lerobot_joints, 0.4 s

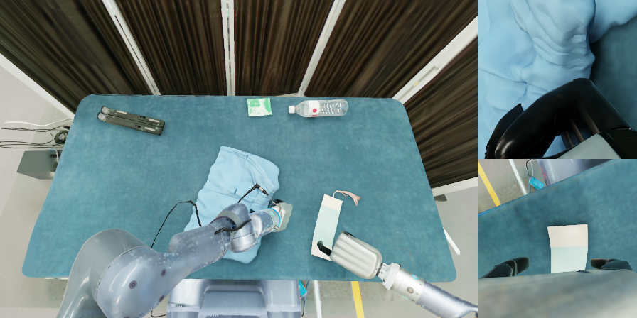R joints 27 -67 -13 -73 -125 72 -18, 256 -303 66, 0 1 -100, 34 94 1, 77, tips -21 80 133, -31 145 140, -33 76 90, -45 76 72, -61 78 61. L joints -113 -100 -3 -61 58 -8 42, 357 -78 36, 23 55 -80, -7 -81 -58, 73, tips -3 81 131, 11 143 141, 18 75 89, 32 78 73, 50 79 67. Camera 272 -7 751, 36 1 -93, 2 -100 0
{"right_j1.pos": 27.1, "right_j2.pos": -66.5, "right_j3.pos": -13.2, "right_j4.pos": -72.5, "right_j5.pos": -125.1, "right_j6.pos": 72.2, "right_j7.pos": -17.6, "right_grip.pos": 79, "right_thumb_x.pos": -21.1, "right_thumb_y.pos": 80.0, "right_thumb_z.pos": 132.9, "right_index_x.pos": -30.8, "right_index_y.pos": 145.2, "right_index_z.pos": 140.0, "right_middle_x.pos": -33.1, "right_middle_y.pos": 75.9, "right_middle_z.pos": 90.3, "right_ring_x.pos": -44.9, "right_ring_y.pos": 76.1, "right_ring_z.pos": 71.8, "right_little_x.pos": -60.6, "right_little_y.pos": 77.8, "right_little_z.pos": 61.5, "left_j1.pos": -113.0, "left_j2.pos": -100.4, "left_j3.pos": -3.1, "left_j4.pos": -61.1, "left_j5.pos": 57.6, "left_j6.pos": -7.9, "left_j7.pos": 42.3, "left_grip.pos": 75, "left_thumb_x.pos": -2.9, "left_thumb_y.pos": 81.0, "left_thumb_z.pos": 131.4, "left_index_x.pos": 10.6, "left_index_y.pos": 143.2, "left_index_z.pos": 140.8, "left_middle_x.pos": 17.8, "left_middle_y.pos": 75.3, "left_middle_z.pos": 89.2, "left_ring_x.pos": 32.4, "left_ring_y.pos": 77.7, "left_ring_z.pos": 73.4, "left_little_x.pos": 50.4, "left_little_y.pos": 78.7, "left_little_z.pos": 67.2}

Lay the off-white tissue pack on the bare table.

{"right_j1.pos": 27.1, "right_j2.pos": -66.5, "right_j3.pos": -13.2, "right_j4.pos": -72.5, "right_j5.pos": -125.1, "right_j6.pos": 72.2, "right_j7.pos": -17.6, "right_grip.pos": 86, "right_thumb_x.pos": -21.0, "right_thumb_y.pos": 80.3, "right_thumb_z.pos": 132.7, "right_index_x.pos": -30.9, "right_index_y.pos": 144.9, "right_index_z.pos": 140.0, "right_middle_x.pos": -33.1, "right_middle_y.pos": 75.9, "right_middle_z.pos": 90.3, "right_ring_x.pos": -44.9, "right_ring_y.pos": 76.1, "right_ring_z.pos": 71.8, "right_little_x.pos": -60.6, "right_little_y.pos": 77.8, "right_little_z.pos": 61.5, "left_j1.pos": -112.5, "left_j2.pos": -100.7, "left_j3.pos": -3.3, "left_j4.pos": -60.8, "left_j5.pos": 57.9, "left_j6.pos": -7.9, "left_j7.pos": 42.6, "left_grip.pos": 83, "left_thumb_x.pos": -3.0, "left_thumb_y.pos": 81.7, "left_thumb_z.pos": 130.8, "left_index_x.pos": 10.6, "left_index_y.pos": 143.1, "left_index_z.pos": 140.8, "left_middle_x.pos": 17.8, "left_middle_y.pos": 75.3, "left_middle_z.pos": 89.2, "left_ring_x.pos": 32.3, "left_ring_y.pos": 77.7, "left_ring_z.pos": 73.4, "left_little_x.pos": 50.4, "left_little_y.pos": 78.7, "left_little_z.pos": 67.1}
